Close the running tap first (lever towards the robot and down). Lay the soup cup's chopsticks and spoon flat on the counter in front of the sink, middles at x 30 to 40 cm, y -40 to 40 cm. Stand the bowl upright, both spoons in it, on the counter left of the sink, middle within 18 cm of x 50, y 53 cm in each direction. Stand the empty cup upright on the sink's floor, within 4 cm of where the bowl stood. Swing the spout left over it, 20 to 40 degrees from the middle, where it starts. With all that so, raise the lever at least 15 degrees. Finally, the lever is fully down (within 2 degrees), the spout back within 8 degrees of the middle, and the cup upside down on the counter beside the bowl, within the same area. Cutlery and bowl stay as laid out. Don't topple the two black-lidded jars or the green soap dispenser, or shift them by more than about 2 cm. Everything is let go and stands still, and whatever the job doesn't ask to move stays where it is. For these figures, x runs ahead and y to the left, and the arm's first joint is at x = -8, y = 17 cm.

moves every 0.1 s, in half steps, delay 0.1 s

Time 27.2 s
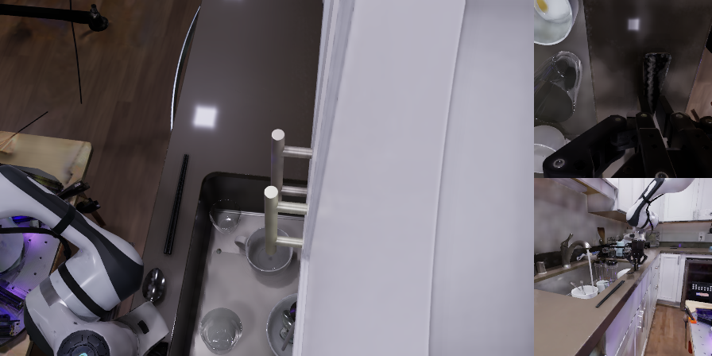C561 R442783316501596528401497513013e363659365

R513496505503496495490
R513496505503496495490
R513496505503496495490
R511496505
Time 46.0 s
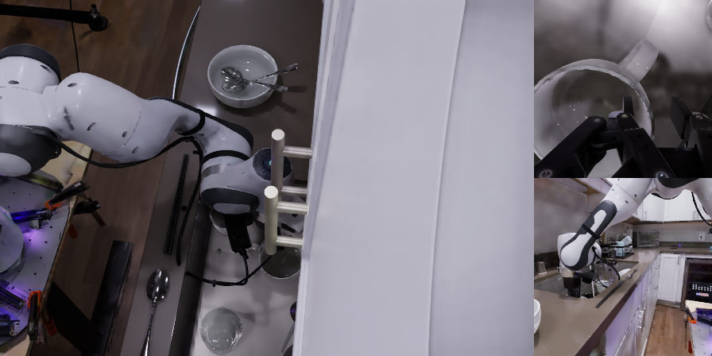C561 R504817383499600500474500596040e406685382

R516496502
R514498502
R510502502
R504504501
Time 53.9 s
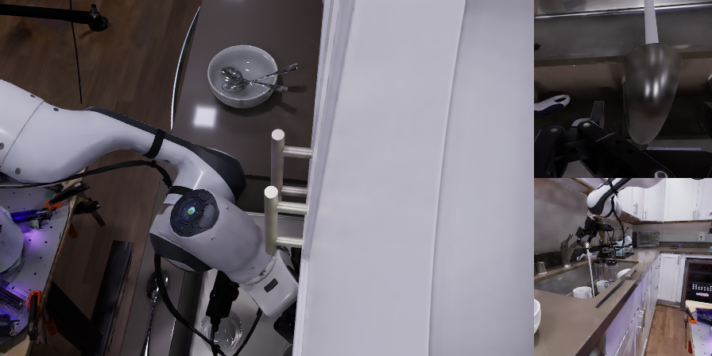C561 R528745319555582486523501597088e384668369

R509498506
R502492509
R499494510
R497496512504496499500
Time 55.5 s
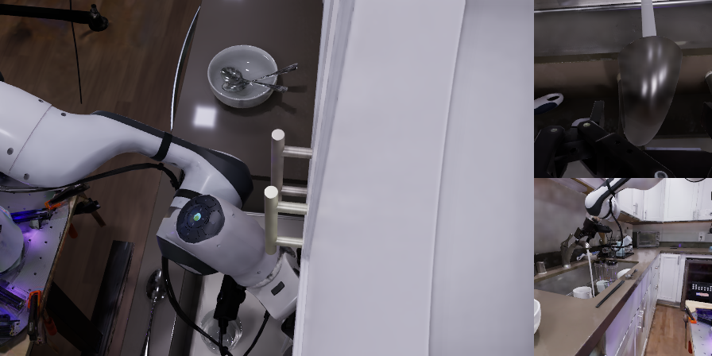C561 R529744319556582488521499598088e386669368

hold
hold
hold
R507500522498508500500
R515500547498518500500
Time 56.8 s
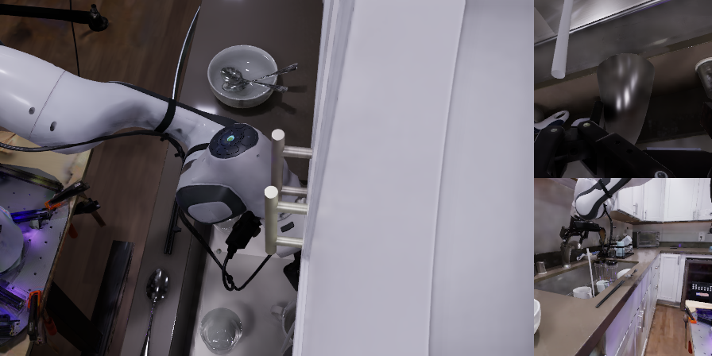C561 R534744337548584473552498585088e389670378

R543500509492522498500
R538500504493514496500
R533500498493510496500
R528498495493508496500
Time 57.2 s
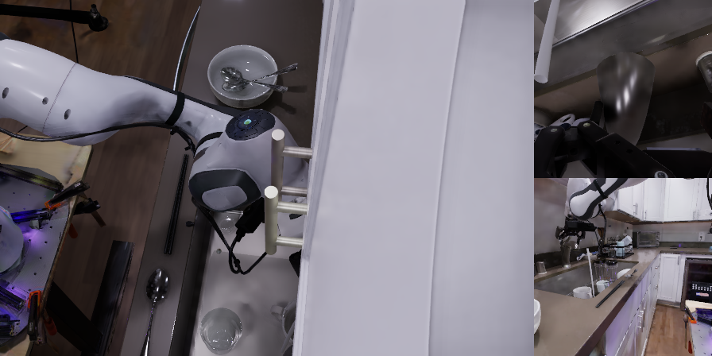C561 R536745339546584470558498581088e392672381

R526498494492506498500
R524496496492504498500
R521498499494504499500
R516500500
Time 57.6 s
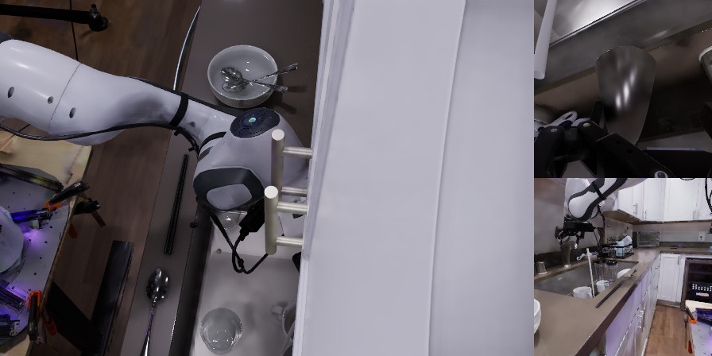C561 R538745338545583467560499580088e393673381

R511500499
R504500499
hold
R496498499
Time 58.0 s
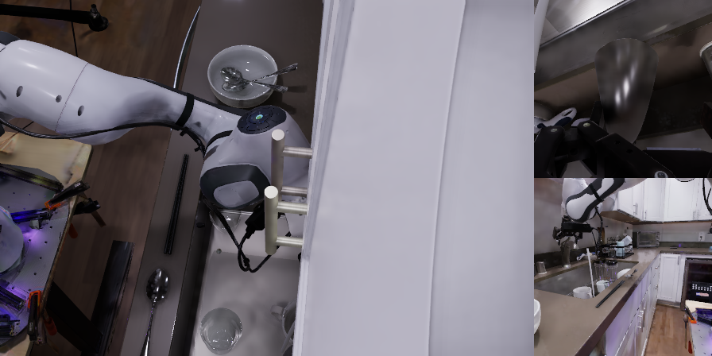C561 R540745338546582465560500580088e395674382

R494498499
R494500500
R494500500
R496500501
R496500501
R496500501
R496500501
R475470508
R453440513
R448414485495484488474
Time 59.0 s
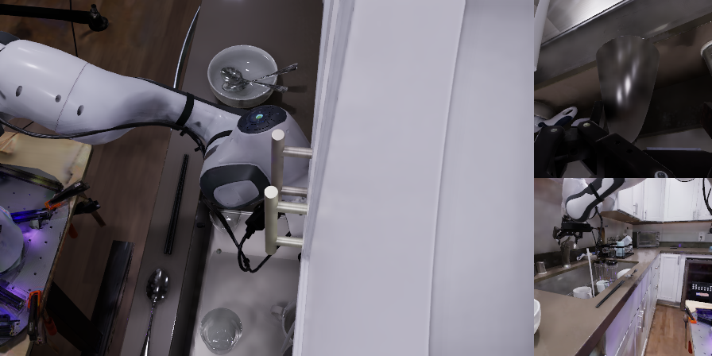C561 R539742338546582465560501580088e393673381

R448402454490470475474
R476432409483454463460
R500470386480448458460
R508500405484458465463
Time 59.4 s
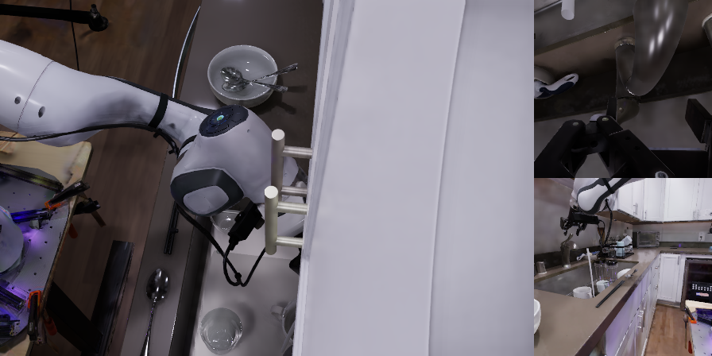C561 R536729328562572469546498589057e386668376

R529520421485464469460
R550522434485468471463
R569528448488474476472
R578534444488482481481
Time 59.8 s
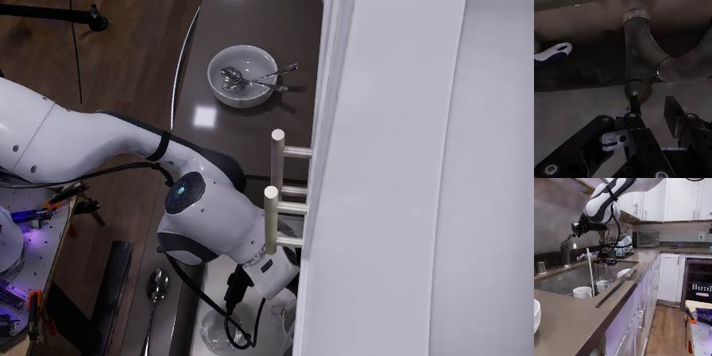C561 R539732317575562477531498595019e388670367

R578532452492490483491
R578528462495496486500
R560516474497498489500
R544504482497500489500
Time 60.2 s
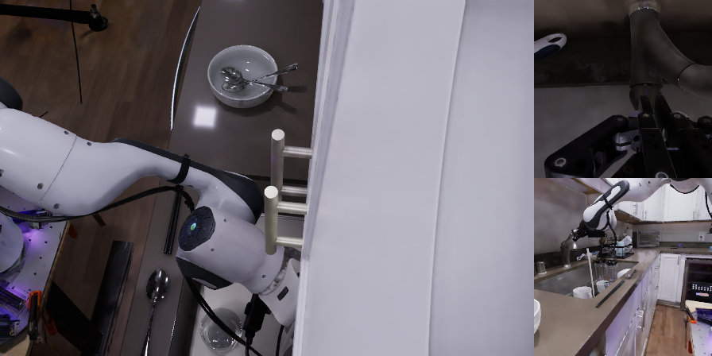C561 R547738312577560479527499596010e393676361

R530494487496500491500
R521490489496500491500
R517490490496500491500
R515494489498500493500
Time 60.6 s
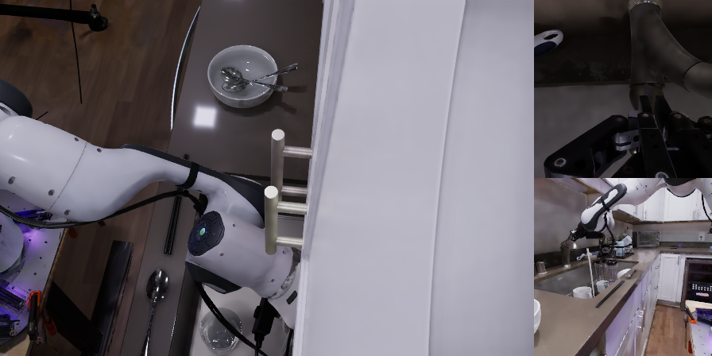C561 R549738312578558479527499596010e396678360

R513498491498500493500
R510500494
R507500498
hold
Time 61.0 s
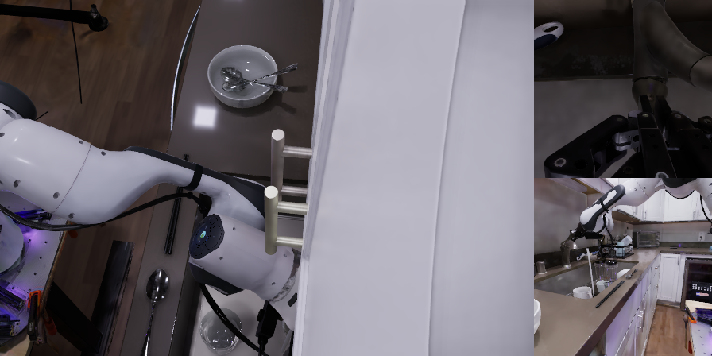C561 R551738311580556478527500596010e397679360

hold
R498498500
R496498499
R496500499
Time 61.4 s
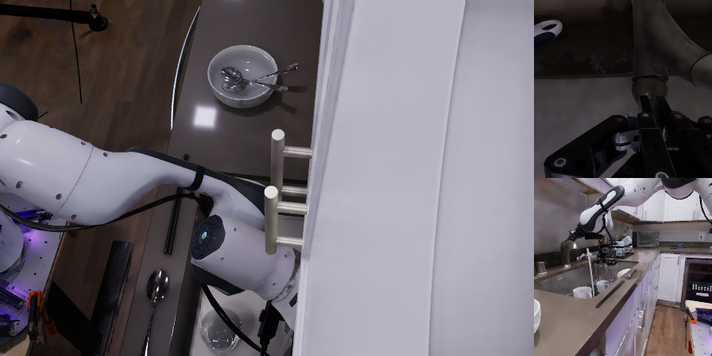C561 R551738311580556478527500596010e397680360

R496500499
R496500499
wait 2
R498500501
R506488500
R517474496
R527468492
R534470490
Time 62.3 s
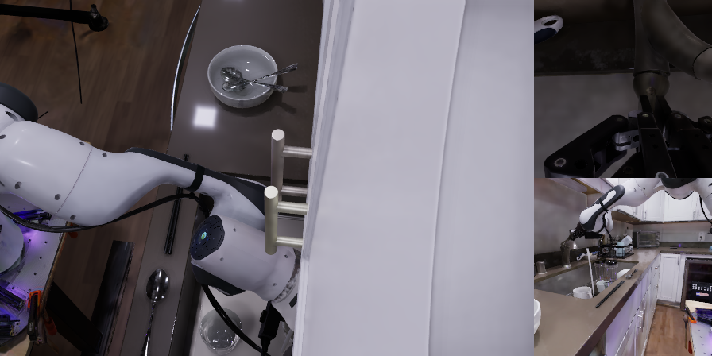C561 R552736310580555478527499596010e398680359

R540470488
R545468485
R540472488
R531478491
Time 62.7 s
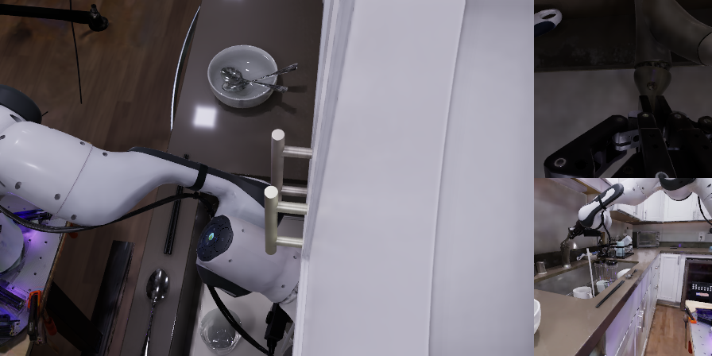C561 R555733309580556479526499597010e399681359

R524484494
R519488497
R517488498
R515490498
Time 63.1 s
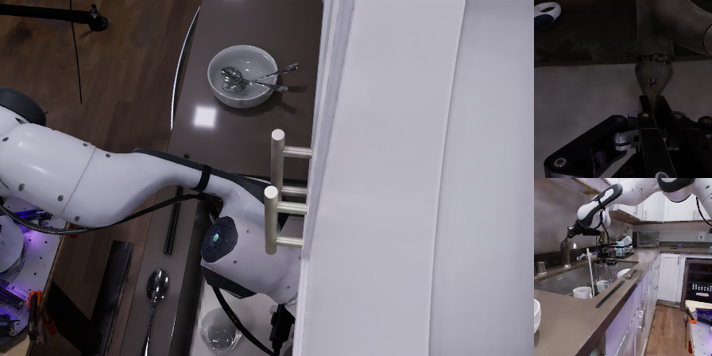C561 R556732308580556479526499597010e400683359

R515490498
R511492499
R506494500
R504498501
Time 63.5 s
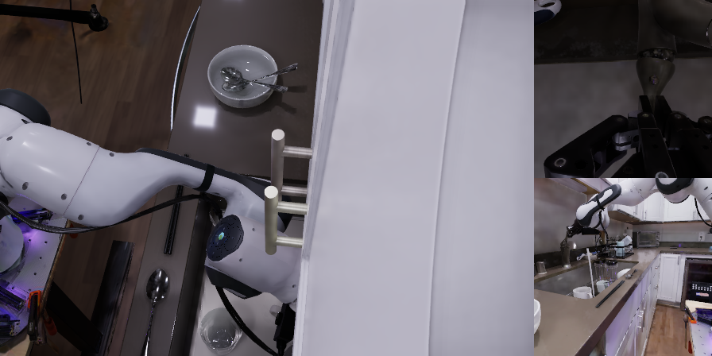C561 R558731308580556478527500596010e401684359

R500498502
hold
hold
hold
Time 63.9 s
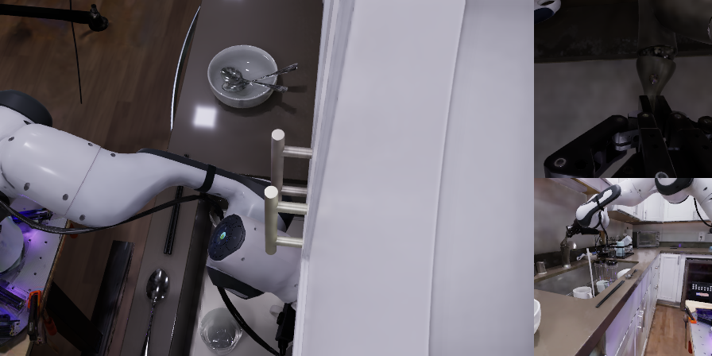C561 R558731308580556478527500596010e400683359

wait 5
R468480510
R440460518
R462432511
R490414499
R524434488
R553458472502500507500
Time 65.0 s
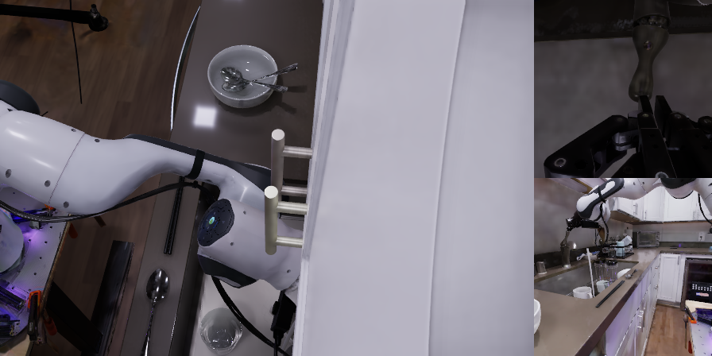C561 R557717310581554478526499597010e399681360

R571504465500500506500
R582540461
R577568464
R566578469
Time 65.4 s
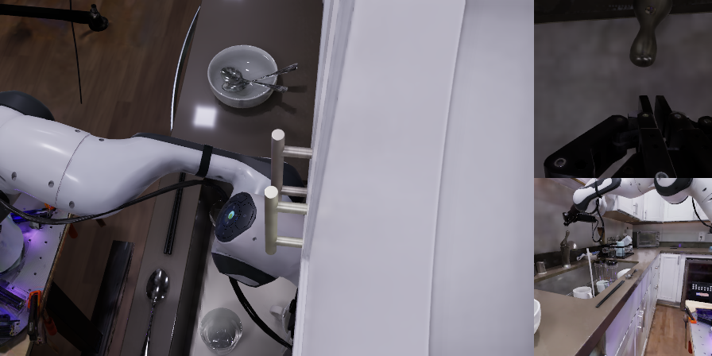C561 R565715307580556479526500597010e403687359

R532568481
R499554489
R472540495
R454536501
